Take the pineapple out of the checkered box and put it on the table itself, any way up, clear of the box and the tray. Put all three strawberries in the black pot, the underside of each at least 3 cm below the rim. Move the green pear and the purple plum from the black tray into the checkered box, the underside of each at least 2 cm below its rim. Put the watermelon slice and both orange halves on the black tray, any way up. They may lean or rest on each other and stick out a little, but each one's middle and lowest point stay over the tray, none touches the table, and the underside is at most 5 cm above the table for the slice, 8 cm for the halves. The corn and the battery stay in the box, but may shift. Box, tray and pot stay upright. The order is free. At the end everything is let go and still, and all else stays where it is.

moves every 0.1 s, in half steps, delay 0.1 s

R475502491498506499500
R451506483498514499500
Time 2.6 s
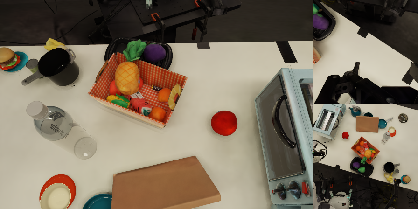C563 R568578390483598511583508554087e509476473

R424508474497522497500
R407510469493526496500
R406508471491526495500
R406506473488526497500
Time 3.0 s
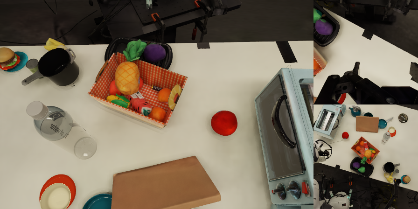C563 R559580386485598514589507546087e508476473

R405506475488526497500
R403506474488526499500
R428504483490520499500
R428506483490520499500
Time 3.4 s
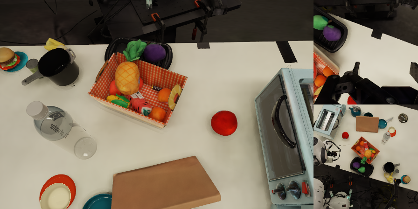C563 R546581381489598513594506534087e505476476

R425506480490522499500
R412508474490526499500
R429504479489520501500
R427504479489520501500
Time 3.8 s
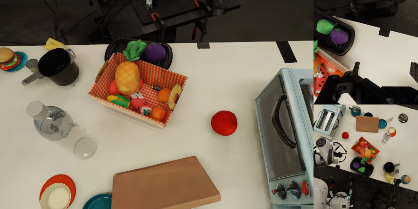C563 R533583377491599512597506522087e504476477

R425506478489522501500
R414506475490526499500
R430504482492520500500
R427506480492520500500
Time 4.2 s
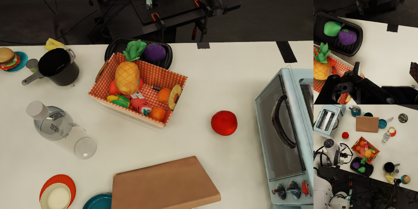C563 R524584374493599511599505513087e503476477

R425506478491520502500
R414508473489524501500
R433508478491520502500
R430510477494520500500
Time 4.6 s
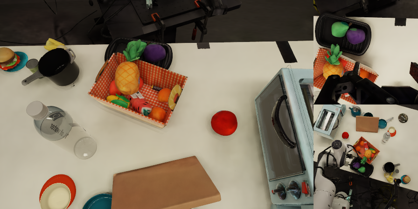C563 R514584371495600509600505502087e503476477

R426512474494522500500
R414514467493526502500
R431512473493520502500
R429514471493520502500
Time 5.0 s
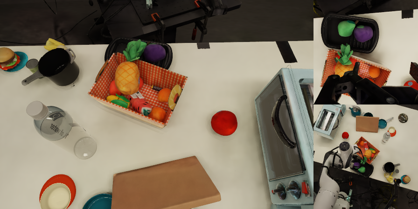C563 R503586368497600507600503492087e502476476

R426516466493522502500
R415520463493526502500
R434516468496520501500
R434526468496520501500
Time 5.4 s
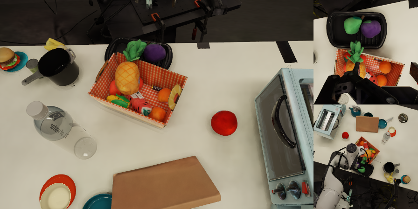C563 R493588365499600504598502481087e502476473

R435534464496522501500
R433540464496524501500
R448532470498520501500
R458532470498518499500
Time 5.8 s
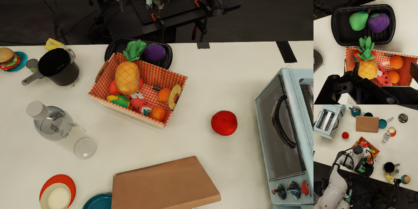C563 R483593362499600503596502472087e501476468

R468530473496516499500
R472528474494516498500
R475526477497516497500
R482520481497512497500
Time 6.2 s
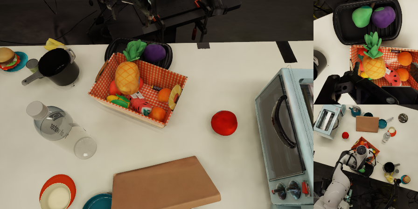C563 R478598360499600502594502465087e500476462

R484516481497510497500
R487514480496508499500
R488514482496508499500
R488514482497506497500
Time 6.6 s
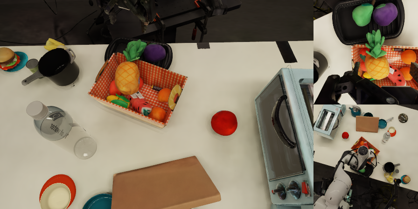C563 R476601359499600501593501463087e500476460

R488514484497506497500
R488512484499506498500
R490508485
R494504484
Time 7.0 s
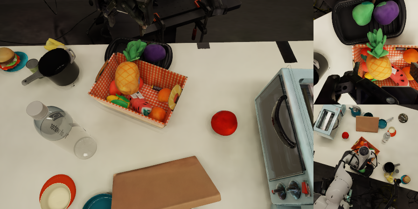C563 R475603359499600502592501461087e500477458

R496500484
R497498487
R497498487
R497498487
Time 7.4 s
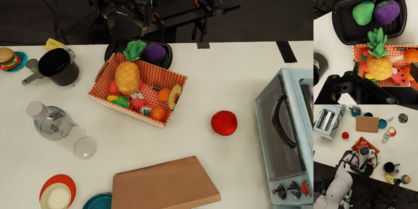C563 R475603359499600502592501461087e500477457

R497498489
R496500493
R497502497
hold
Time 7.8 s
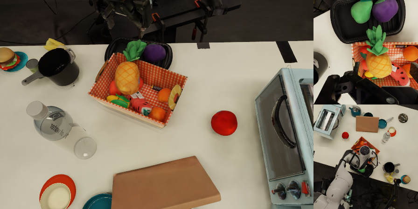C563 R474603357500600501591500459087e500477456

hold
hold
hold
hold
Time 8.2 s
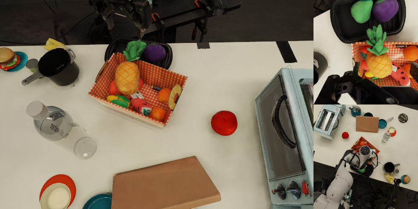C563 R474603357500600501591500460087e500477456

R501528504498494499500
R500558506498490499500
R501564511500490500500
R502582515502490501500
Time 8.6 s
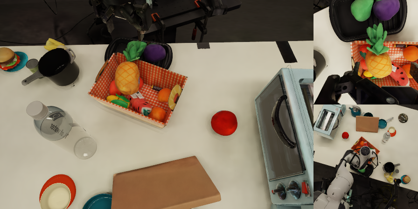C563 R474607356500600500593499462087e500478454

R503584513502492501500
R505582514500492500500
R505562512500494500500
R506552510
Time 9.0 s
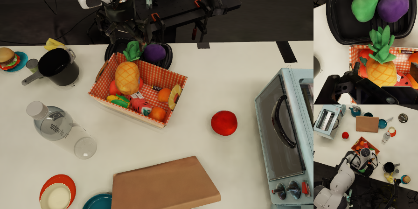C563 R473618357500600500594500466087e500480446

R508542508
R509536506
R511534507
R513526507
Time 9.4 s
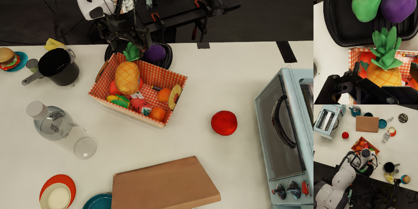C563 R473625358500600500594500467087e500481441

R513522507
R513520507
R513520507
R513522507
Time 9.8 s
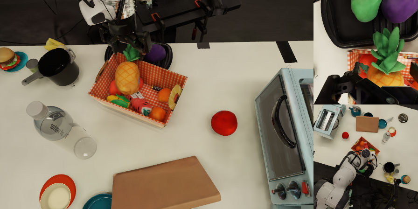C563 R473628358500600500594500467087e500483438

R513520507
R511516507
R511510507
R511504507
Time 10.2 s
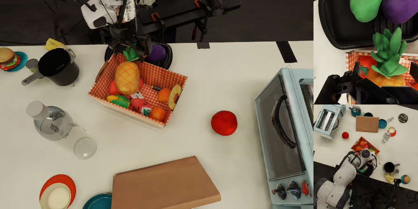C563 R473630358500600500594500467087e500483437

R511502507
R511500507
R511500507
R506500508
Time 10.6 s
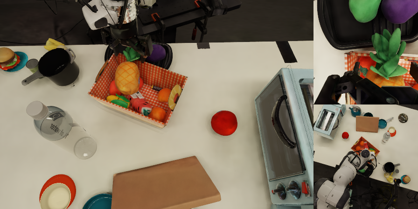C563 R474631358500600500595500468087e500484436

R502498507
R501496504
R501494502
R502494501
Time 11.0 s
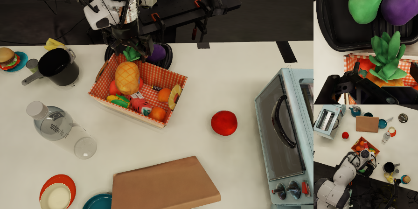C563 R474631358500600500595500468087e500484436

R502494501
R501496502
hold
hold
hold
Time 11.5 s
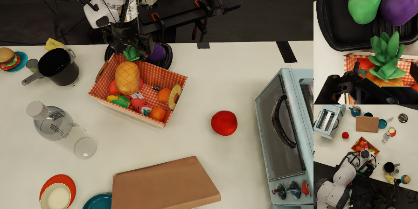C563 R474631359500600500595500468087e500483437

hold
hold
R500500500500500500460
R500500500500500500460
R500500500500500500460
